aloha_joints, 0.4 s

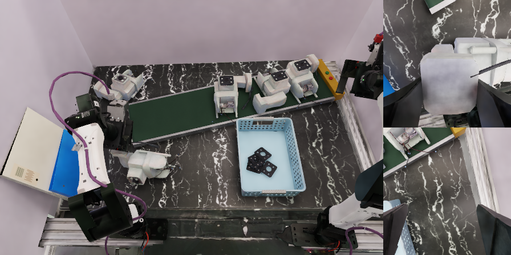R joints -13 91 96 -51 -1 1, 399 -395 262, 68 -16 -72, -23 -97 0, 89. L joints 23 73 66 -65 18 30, 237 365 157, 40 -17 -90, -18 -98 10, 59. Camera -182 65 968, 52 7 -85, 5 -100 -5
[0.397, 1.278, 1.155, -1.137, 0.312, 0.518, 0.65, -0.230, 1.588, 1.677, -0.893, -0.011, 0.012, 0.97]

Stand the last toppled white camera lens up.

[0.132, 1.142, 1.162, -1.242, 0.274, 0.407, 0.20, -0.230, 1.588, 1.677, -0.893, -0.011, 0.012, 0.97]
